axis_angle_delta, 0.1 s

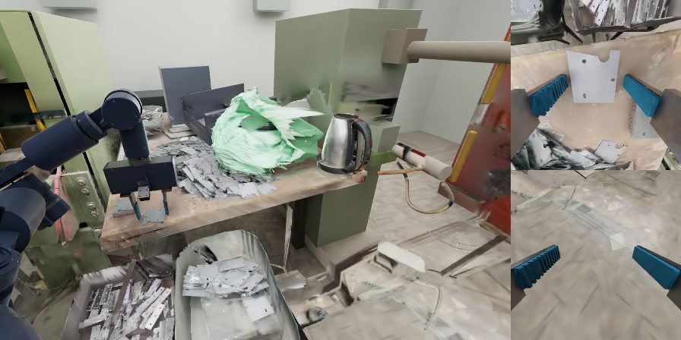R 638 -430 -474, 74 -4 -68, -3 -100 2, 92. L 428 584 14, -1 0 -100, -73 68 1, 70. Base. Head 34 28. Camera 130 37 443, 73 49 -48, 55 -84 -1

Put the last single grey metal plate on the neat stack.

right position: 0.0 0.0 0.0; gripper: 9.1
left position: 0.0 -0.1 -0.2; rotation: -0.19 -0.95 -0.24 0.1; gripper: 6.9
base: 0.0 0.0 0.0
head: -0.1 0.0
